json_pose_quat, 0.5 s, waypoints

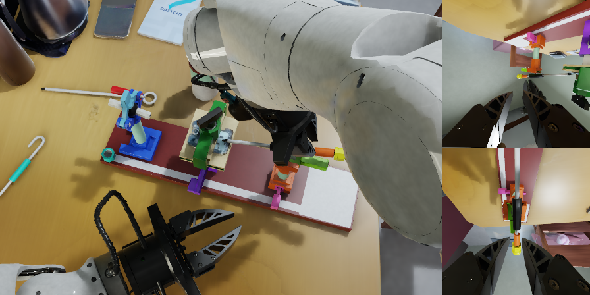R 397 -66 190, -8 -48 -87, 99 -13 -2, 22. L 265 48 174, 55 -83 -9, 83 55 -8, 29. Camera 92 42 834, 40 4 -91, 11 -99 0
{"right": {"position": [0.397, -0.066, 0.190], "rotation": [0.161, 0.726, 0.639, -0.194], "gripper": 0.022}, "left": {"position": [0.265, 0.048, 0.174], "rotation": [0.581, 0.326, 0.663, -0.342], "gripper": 0.029}}

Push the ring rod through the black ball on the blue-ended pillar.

{"right": {"position": [0.399, -0.060, 0.202], "rotation": [0.163, 0.725, 0.641, -0.192]}, "left": {"position": [0.306, 0.080, 0.232], "rotation": [0.556, 0.492, 0.604, -0.289]}}
